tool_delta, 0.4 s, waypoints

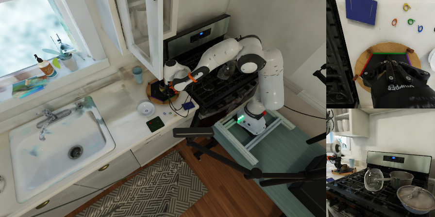R 51 1011 756, 1 100 0, -84 1 -54, 1. Camera 1056, 0 85 53, 100 0 0

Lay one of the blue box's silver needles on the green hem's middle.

R499501495500500500499
